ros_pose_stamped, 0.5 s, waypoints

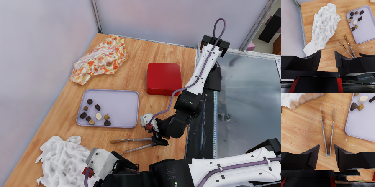R 216 164 79, 70 33 -63, 41 -91 -2, 55. L 300 367 233, 76 -13 -64, -16 -99 0, 49. Camera 192 428 817, 14 -54 -83, -97 -24 -1
right_pose: {position: {x: 0.2160, y: 0.1645, z: 0.0790}, orientation: {x: -0.884, y: -0.187, z: -0.417, w: 0.097}}
right_gripper: {position: 0.0554}
left_pose: {position: {x: 0.3003, y: 0.3671, z: 0.2332}, orientation: {x: 0.903, y: -0.074, z: 0.421, w: 0.036}}
left_gripper: {position: 0.0489}

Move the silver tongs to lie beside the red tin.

right_pose: {position: {x: 0.2151, y: 0.1641, z: 0.0711}, orientation: {x: -0.885, y: -0.192, z: -0.413, w: 0.095}}
right_gripper: {position: 0.0555}
left_pose: {position: {x: 0.3009, y: 0.3679, z: 0.2314}, orientation: {x: 0.904, y: -0.074, z: 0.419, w: 0.035}}
left_gripper: {position: 0.0495}
